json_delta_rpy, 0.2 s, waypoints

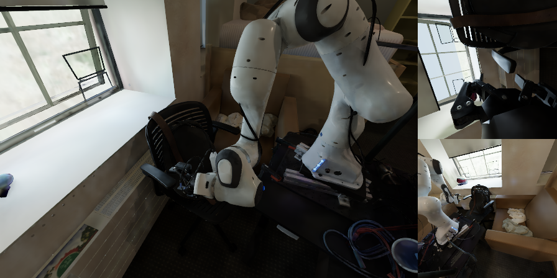R 460 424 66, 92 11 -38, -39 8 -92, 88. Camera 117 689 620, 43 -63 -64, -82 -58 2

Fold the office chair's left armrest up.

{"arm": {"position": {"x": 1.8, "y": -1.4, "z": -0.1}, "rotation": {"roll": -0.1, "pitch": -0.2, "yaw": 0.0}}}
